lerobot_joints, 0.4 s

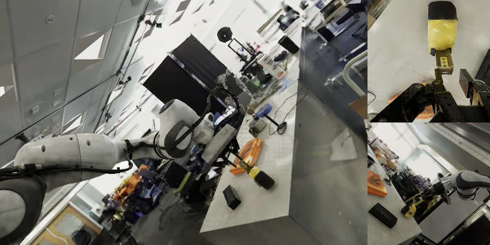R joints -19 15 24 -114 10 140 -62, 651 77 142, 21 23 -95, -84 55 -5, 30. Camera 232 -531 442, 55 83 -8, 52 -41 -75
{"j1.pos": -19.3, "j2.pos": 15.4, "j3.pos": 23.9, "j4.pos": -114.0, "j5.pos": 10.5, "j6.pos": 140.4, "j7.pos": -62.2, "grip.pos": 34}

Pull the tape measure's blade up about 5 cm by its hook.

{"j1.pos": -19.3, "j2.pos": 15.5, "j3.pos": 23.8, "j4.pos": -113.7, "j5.pos": 10.4, "j6.pos": 140.1, "j7.pos": -62.2, "grip.pos": 51}
